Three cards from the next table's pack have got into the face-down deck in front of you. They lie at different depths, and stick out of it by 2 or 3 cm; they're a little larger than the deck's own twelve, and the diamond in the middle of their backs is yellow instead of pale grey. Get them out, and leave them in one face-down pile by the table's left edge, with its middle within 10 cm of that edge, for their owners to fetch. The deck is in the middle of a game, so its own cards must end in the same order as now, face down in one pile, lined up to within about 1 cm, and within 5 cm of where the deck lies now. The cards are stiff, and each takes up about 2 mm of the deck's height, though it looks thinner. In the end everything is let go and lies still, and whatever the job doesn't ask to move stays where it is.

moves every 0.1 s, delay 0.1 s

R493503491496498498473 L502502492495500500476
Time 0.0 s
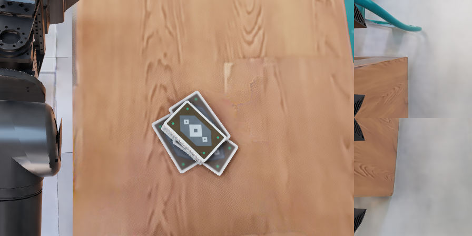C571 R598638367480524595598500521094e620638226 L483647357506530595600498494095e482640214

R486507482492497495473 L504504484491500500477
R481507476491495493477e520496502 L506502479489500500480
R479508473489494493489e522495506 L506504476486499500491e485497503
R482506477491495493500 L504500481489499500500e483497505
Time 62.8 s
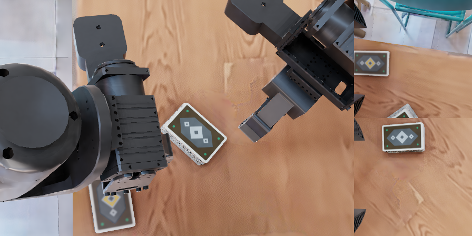C571 R562658298500600500566500575095e634576288 L506657275499600500598501519094e430566251

hold
hold
hold
hold
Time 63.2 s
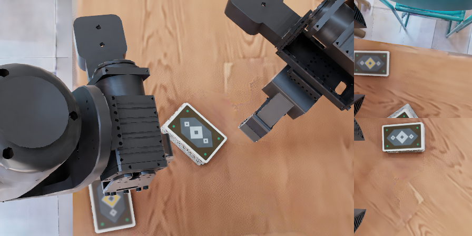C571 R562658298500600500566500575095e634576288 L506657275499600500598501519094e430566251

done
